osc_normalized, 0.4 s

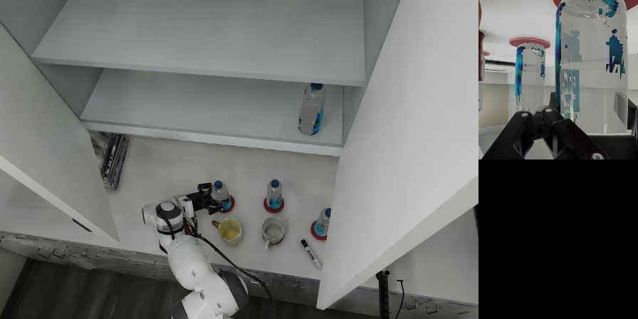R 717 175 112, 43 -83 -35, 88 47 -3, 65. Camera 148 -2 1408, 49 8 -87, 4 -100 -7

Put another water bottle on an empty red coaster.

[-0.002, -0.002, 0.003, 0.008, 0.002, 0.005, 0.44]
